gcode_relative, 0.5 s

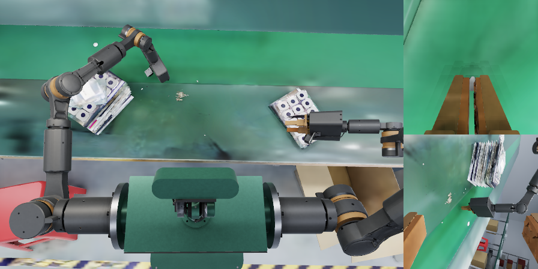R 279 -301 266, 14 92 -37, 5 37 93, 49. L 623 160 23, 18 -5 -98, 85 51 13, 2. Camera -45 -5 1122, 33 -1 -94, 0 -100 1

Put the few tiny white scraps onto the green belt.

T1 G91 G1 X0.0 Y0.0 Z0.0 A0.0 B0.0 C0.0 S47.2
T2 G91 G1 X16.2 Y-0.8 Z-5.3 A-1.6 B-3.7 C0.1 S0.0
